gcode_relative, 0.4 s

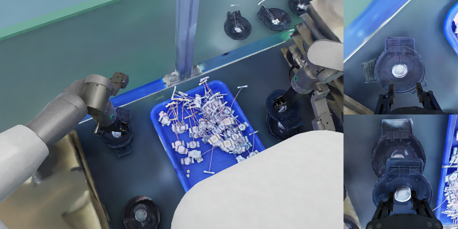R 287 -366 96, 1 0 -100, 1 100 0, 31. L 420 131 78, 0 -1 -100, -58 -81 1, 41. Camera 113 81 895, 33 -14 -93, -40 -92 0

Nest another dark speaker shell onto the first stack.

T1 G91 G1 X-4.1 Y1.9 Z1.5 A0.1 B0.1 C4.7 S14.5
T2 G91 G1 X8.9 Y0.6 Z0.2 A0.4 B0.0 C0.5 S40.3
